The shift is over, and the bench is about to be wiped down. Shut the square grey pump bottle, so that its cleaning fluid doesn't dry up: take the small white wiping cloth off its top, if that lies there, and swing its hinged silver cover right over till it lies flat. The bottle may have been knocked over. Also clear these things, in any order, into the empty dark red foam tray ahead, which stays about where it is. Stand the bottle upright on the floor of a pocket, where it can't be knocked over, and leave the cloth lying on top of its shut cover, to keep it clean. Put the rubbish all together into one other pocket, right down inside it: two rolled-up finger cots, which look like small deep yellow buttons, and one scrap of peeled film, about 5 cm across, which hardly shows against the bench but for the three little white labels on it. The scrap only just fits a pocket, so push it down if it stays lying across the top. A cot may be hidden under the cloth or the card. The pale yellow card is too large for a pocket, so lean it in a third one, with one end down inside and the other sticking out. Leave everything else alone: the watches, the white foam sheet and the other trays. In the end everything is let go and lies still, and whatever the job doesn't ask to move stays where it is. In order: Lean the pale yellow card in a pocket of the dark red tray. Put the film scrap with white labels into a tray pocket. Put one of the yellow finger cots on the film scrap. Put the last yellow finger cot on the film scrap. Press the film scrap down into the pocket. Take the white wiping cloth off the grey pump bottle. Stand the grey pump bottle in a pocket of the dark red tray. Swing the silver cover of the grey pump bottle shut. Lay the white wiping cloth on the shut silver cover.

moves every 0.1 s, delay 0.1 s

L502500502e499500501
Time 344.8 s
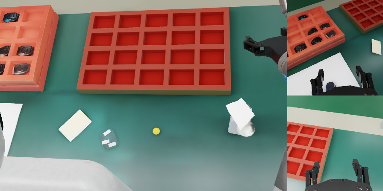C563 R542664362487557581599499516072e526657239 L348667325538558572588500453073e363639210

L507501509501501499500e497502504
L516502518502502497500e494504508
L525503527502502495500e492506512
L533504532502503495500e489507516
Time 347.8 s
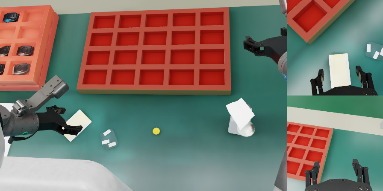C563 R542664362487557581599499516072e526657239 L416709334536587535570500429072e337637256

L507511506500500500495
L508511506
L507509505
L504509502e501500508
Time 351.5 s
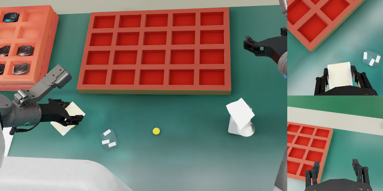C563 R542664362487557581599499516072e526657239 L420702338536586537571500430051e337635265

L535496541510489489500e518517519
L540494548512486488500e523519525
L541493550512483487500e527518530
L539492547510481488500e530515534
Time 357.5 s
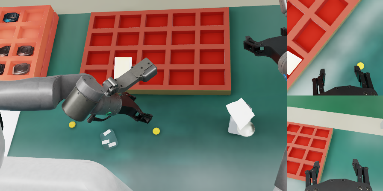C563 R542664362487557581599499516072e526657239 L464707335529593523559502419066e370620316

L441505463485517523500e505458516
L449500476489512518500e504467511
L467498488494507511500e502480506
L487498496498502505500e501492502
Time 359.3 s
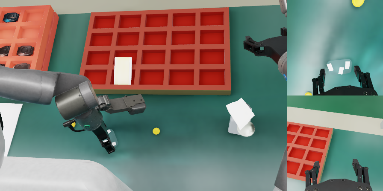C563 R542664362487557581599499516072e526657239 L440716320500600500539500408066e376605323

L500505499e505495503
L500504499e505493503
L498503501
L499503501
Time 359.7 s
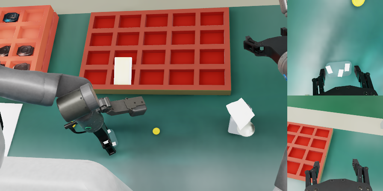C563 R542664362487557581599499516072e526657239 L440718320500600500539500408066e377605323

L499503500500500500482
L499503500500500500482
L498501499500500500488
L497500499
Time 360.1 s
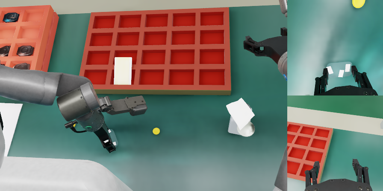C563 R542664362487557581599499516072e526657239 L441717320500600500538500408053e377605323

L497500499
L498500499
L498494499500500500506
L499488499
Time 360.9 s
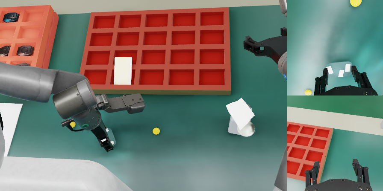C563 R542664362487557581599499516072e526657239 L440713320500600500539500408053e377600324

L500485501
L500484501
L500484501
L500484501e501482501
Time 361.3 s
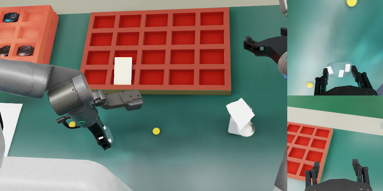C563 R542664362487557581599499516072e526657239 L440707320500600500539500408053e376596324

L500484501e502481501
L500491502
L500497501
hold
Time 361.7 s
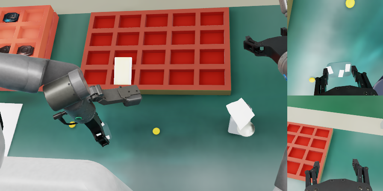C563 R542664362487557581599499516072e526657239 L440702320500600500539500408053e376591324

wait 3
L505500505502497498500e497503499
L518498524506488492500e491512497
L528493549510475486500e483524493
L521490571512462484500e477532489
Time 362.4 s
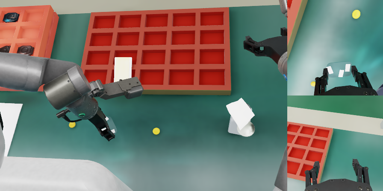C563 R542664362487557581599499516072e526657239 L445702327507600507550502413053e373595323

L499489581512454486500e474536484
L470492579510450491500e473535481
L450497564506452495500e476530480
L445502544503460498500e480523482
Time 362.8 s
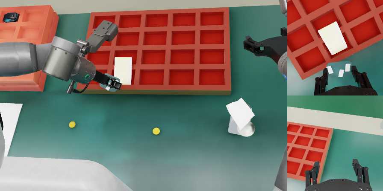C563 R542664362487557581599499516072e526657239 L442697359511595530592501462053e363607318

L460503524501474499500e487514488
L483503508500490499500e494506494
L496501501
hold
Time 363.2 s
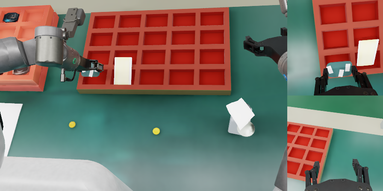C563 R542664362487557581599499516072e526657239 L429698368503594534600500491053e359612314

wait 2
L500506501
L500512501
L499516500
L499516499
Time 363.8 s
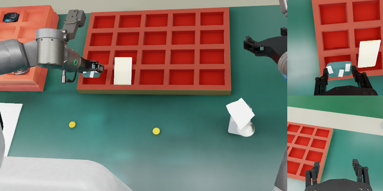C563 R542664362487557581599499516072e526657239 L429701368503594534600500491053e359613314

L499514499
L499512499
L499511499
L500509499
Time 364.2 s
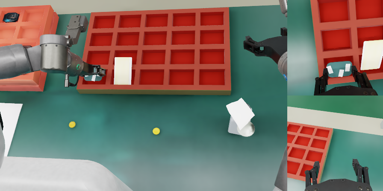C563 R542664362487557581599499516072e526657239 L429706368503594534600500491053e360615314

L500506500
L500504500
L499503500
L499502500500499501514
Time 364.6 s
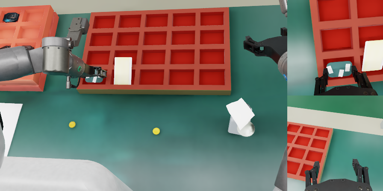C563 R542664362487557581599499516072e526657239 L429708368503594534600500491053e360616313

L500501500500499501514
L500501499500500500510
hold
hold
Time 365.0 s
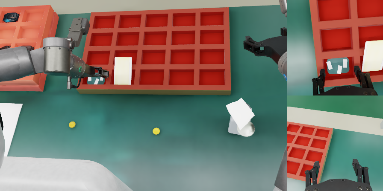C563 R542664362487557581599499516072e526657239 L429708368503594534600500492066e361616314

hold
hold
L500494500
L500489500
L500485502
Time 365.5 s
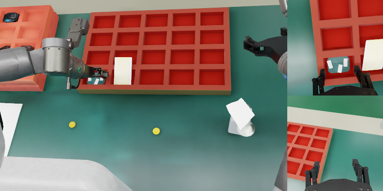C563 R542664362487557581599499516072e526657239 L429707368503594534600500492066e360616314

L501483502
L501483502
L500488502
L500488502500500500461
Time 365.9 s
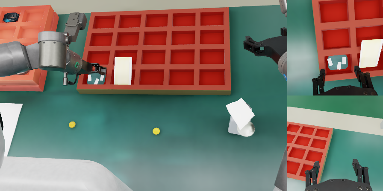C563 R542664362487557581599499516072e526657239 L429702368503594534600500492066e359614314

L500486501500500500461
L501483502501500500474
L500484501500500500492
L500490501
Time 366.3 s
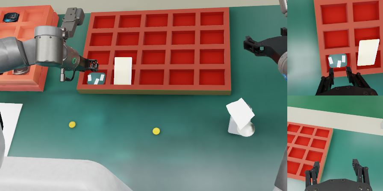C563 R542664362487557581599499516072e526657239 L429697368502594534600501492029e358612314

L500495502
hold
hold
hold
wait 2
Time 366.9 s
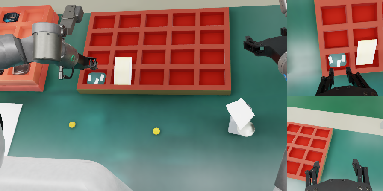C563 R542664362487557581599499516072e526657239 L429695368502594534600501492028e358611314

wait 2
L504501500501502499500e500501500
L516503498502509499500e503503501
L532506493504518498500e508505503
L548510484504527497500e512508504
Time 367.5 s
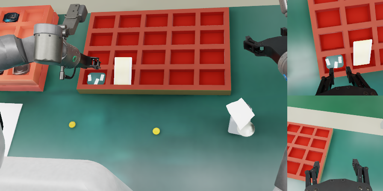C563 R542664362487557581599499516072e526657239 L433695368507593536598500483028e359612314

L557513473503533498500e515510505
L560515461502536499500e518511505
L558517449501538499500e519512505
L550518442499538501500e518511504
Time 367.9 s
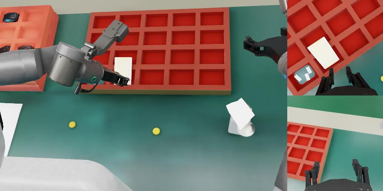C563 R542664362487557581599499516072e526657239 L456699356527590533579499438028e365615316

L539518438498536503500e519511503
L529516442498531504500e517510502
L519515449497526504500e515509501
L511512460498520504500e511507501
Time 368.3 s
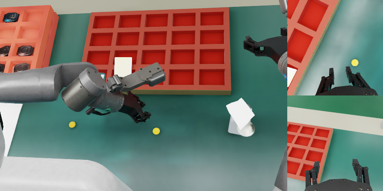C563 R542664362487557581599499516072e526657239 L470705333535592516540501408028e372619317

L504508476499511503500e507504500
L502504488499504501500e503502500
L501502497
L500501498
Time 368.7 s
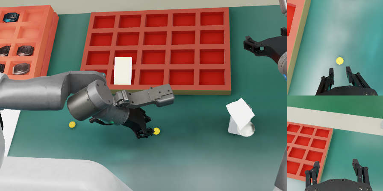C563 R542664362487557581599499516072e526657239 L472708325534593510527501404028e375621317

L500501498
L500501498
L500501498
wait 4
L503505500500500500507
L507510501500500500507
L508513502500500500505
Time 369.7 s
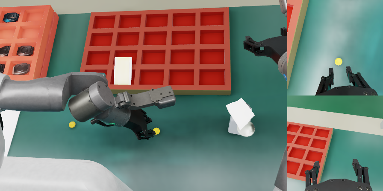C563 R542664362487557581599499516072e526657239 L473709324534593510527500404032e376621317

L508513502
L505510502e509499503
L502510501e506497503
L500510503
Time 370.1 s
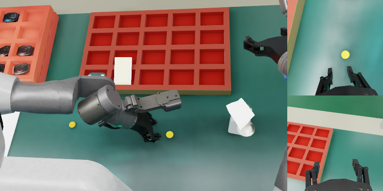C563 R542664362487557581599499516072e526657239 L475714324534593509527500404034e379623318

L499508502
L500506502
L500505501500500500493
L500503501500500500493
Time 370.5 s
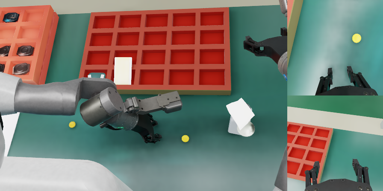C563 R542664362487557581599499516072e526657239 L475717324534593510527500404033e381623318

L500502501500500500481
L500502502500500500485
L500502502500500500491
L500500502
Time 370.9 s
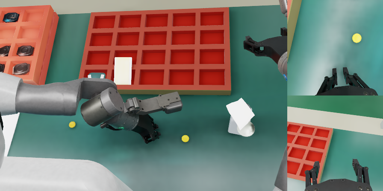C563 R542664362487557581599499516072e526657239 L475717324534594509526500404015e381623318

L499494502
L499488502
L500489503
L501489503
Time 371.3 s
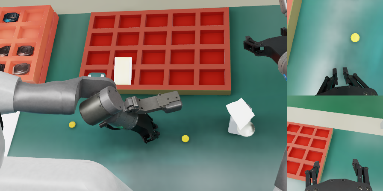C563 R542664362487557581599499516072e526657239 L475715324534594509526499403014e380622318

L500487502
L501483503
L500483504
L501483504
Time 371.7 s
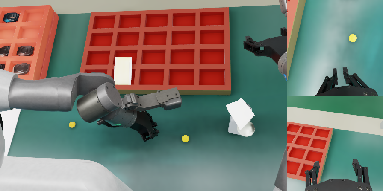C563 R542664362487557581599499516072e526657239 L475710324534594509526499403014e379620319

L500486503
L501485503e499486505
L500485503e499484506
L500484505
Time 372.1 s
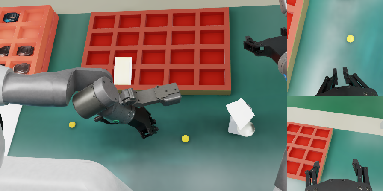C563 R542664362487557581599499516072e526657239 L475705324534594508527499404014e378617320

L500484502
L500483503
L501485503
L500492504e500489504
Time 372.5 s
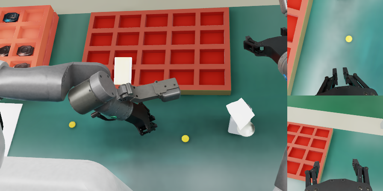C563 R542664362487557581599499516072e526657239 L475699324534594509526499404014e378613321

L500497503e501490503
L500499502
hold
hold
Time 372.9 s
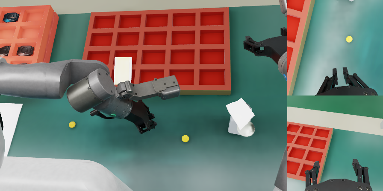C563 R542664362487557581599499516072e526657239 L475697325534594509526500404014e377610322

L500499502
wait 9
L481507505499498503500e491495499
L432520516497492512500e472481497
L377529523493484520500e452466490
L351525518491478523500e443458482
L365513505490477519500e449463477
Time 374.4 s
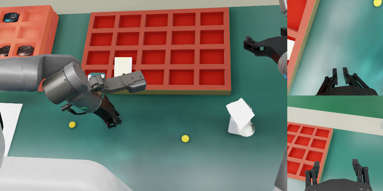C563 R542664362487557581599499516072e526657239 L442706332515599506542499409014e366602320

L412504498493483511500e466475481
L463500498498493504500e485489491
L493500499
hold
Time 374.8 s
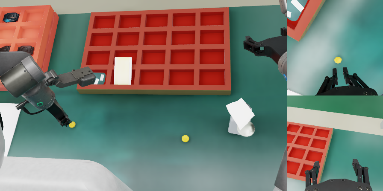C563 R542664362487557581599499516072e526657239 L412708333500600501558500419014e353593314

hold
hold
L500506499499500500520
L500512500499500500520
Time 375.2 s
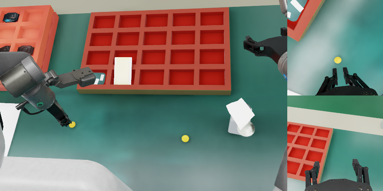C563 R542664362487557581599499516072e526657239 L412708333500600500558500418018e353594314

L500515501500500500513
L500516501
L499511499
L499509499
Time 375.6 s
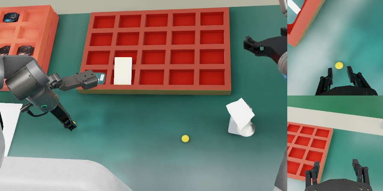C563 R542664362487557581599499516072e526657239 L412713333500600500558500418033e355596315

L500510500
L500509499
L500507499
L500505499499500501494
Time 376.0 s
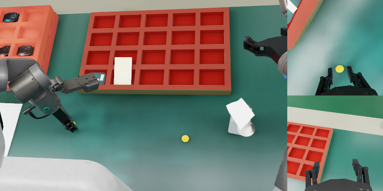C563 R542664362487557581599499516072e526657239 L412717333500600500558500418033e355598316

L500504499499500501494
L500502499500500500482
L499502500500499500485
L499502500500500500490
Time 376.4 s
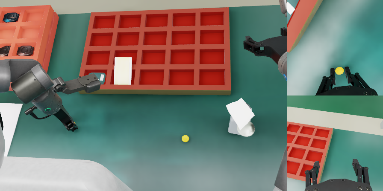C563 R542664362487557581599499516072e526657239 L412718333500600500558500418020e356599316

hold
L499495500
L499489500
L500490500500500500507
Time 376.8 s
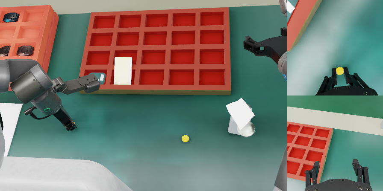C563 R542664362487557581599499516072e526657239 L412717333500600500558500418017e356598316

L501489501
L501486501
L501484502
L501484502
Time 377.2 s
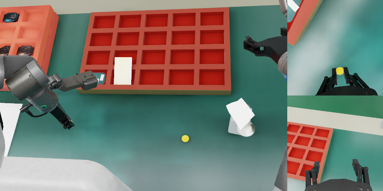C563 R542664362487557581599499516072e526657239 L412712333500600500558500418017e354596315

L501484501
L501483501
L501483501
L501484502e500485500
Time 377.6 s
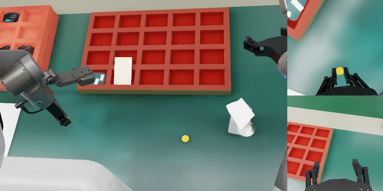C563 R542664362487557581599499516072e526657239 L412706333500600499558500419017e353592314

L501490502e503488502
L500496501
hold
hold
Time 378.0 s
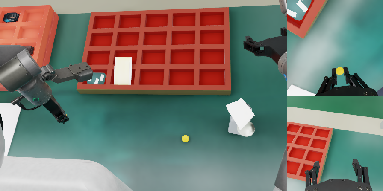C563 R542664362487557581599499516072e526657239 L412703334500600500558500419017e353589314

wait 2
L507500511502497499500e502504502
L521500540507491495500e506514504
L533497571512484490500e508526505
L533495582513478488500e509532504
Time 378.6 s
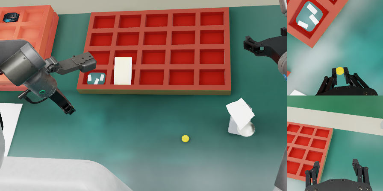C563 R542664362487557581599499516072e526657239 L418703344505600507565502424017e354592315

L523496573511477489500e509531502
L511498547506484492500e506522500
L503500519502493497500e502511500
L500501505
